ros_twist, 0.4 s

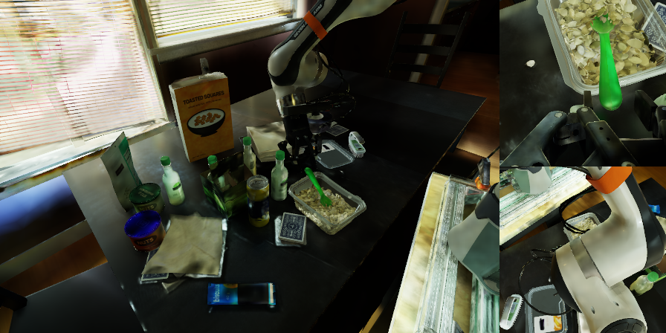R 432 -69 84, -53 39 -75, 60 80 0, 46. Camera 197 499 544, 50 -62 -60, -80 -60 -5

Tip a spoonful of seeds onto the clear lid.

twist: {linear: {x: -0.001, y: 0.003, z: -0.004}, angular: {x: 0.00, y: 0.01, z: 0.01}}
gripper: {position: 0.039}
